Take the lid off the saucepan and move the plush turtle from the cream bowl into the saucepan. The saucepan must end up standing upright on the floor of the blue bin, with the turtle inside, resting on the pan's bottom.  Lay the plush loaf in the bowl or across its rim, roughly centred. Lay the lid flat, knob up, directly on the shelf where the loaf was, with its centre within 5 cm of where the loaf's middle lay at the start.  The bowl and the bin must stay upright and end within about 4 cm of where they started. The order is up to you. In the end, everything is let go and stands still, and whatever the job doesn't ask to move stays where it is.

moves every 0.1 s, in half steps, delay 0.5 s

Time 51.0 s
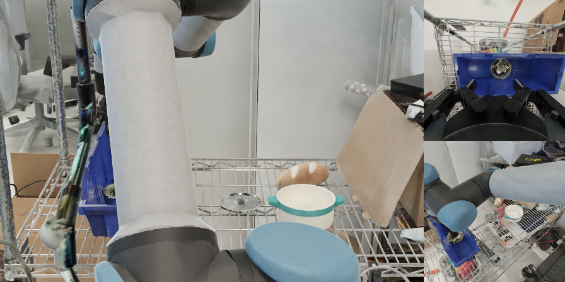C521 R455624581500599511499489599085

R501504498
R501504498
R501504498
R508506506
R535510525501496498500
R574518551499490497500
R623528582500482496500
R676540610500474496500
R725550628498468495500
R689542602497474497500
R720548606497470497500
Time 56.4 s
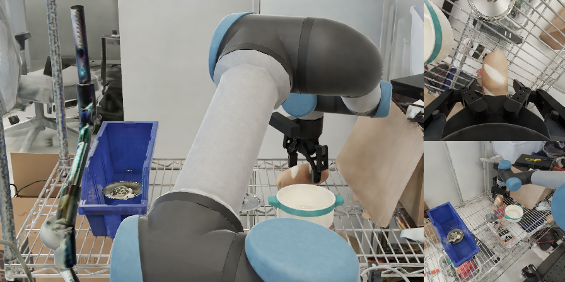C521 R560660616501600510451492587085

R499502497500500500460
R499502497500500500460
R499502497500500500460
R498500499500500500460
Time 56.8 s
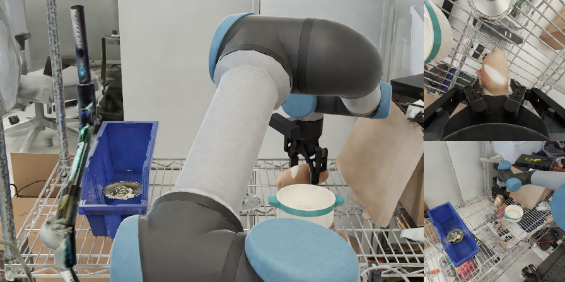C521 R560661616501600510451492587065

hold
hold
hold
hold
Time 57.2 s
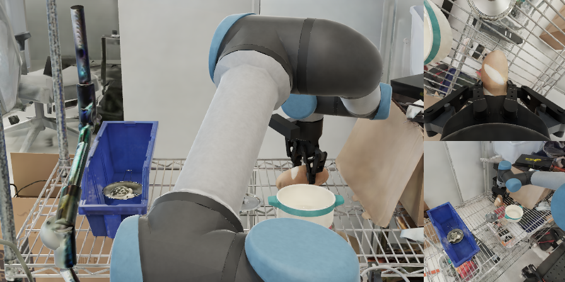C521 R560661616501600510451492587044

R500486500
R498474499
R498462499
R500452500
R499444502
R501438503
R500448504
R500458504
R502468505
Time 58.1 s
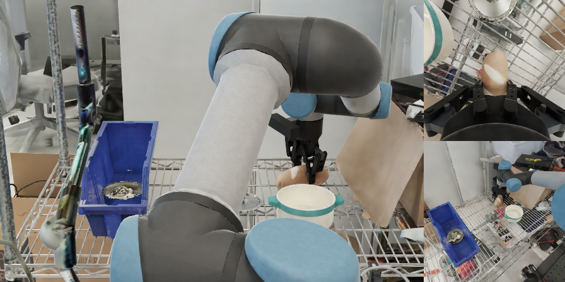C521 R560660615501600509451492587044

R502476505
R501478507
R501480507
R502482505
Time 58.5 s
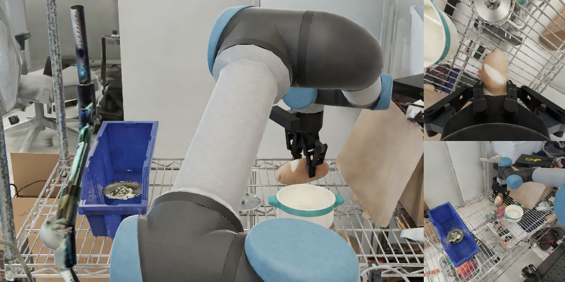C521 R560655615501600509451493587044

R500486504
R501492503
hold
hold
